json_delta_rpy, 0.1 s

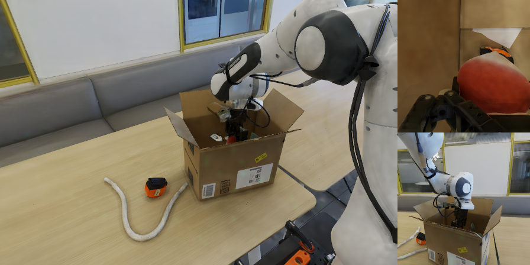R 539 -99 175, -19 14 -97, 95 -23 -22, 69. Camera -30 429 790, 69 -44 -58, -53 -85 0

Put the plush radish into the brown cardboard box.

{"arm": {"position": {"x": -0.1, "y": 0.1, "z": -13.7}, "grip": 0.35}}
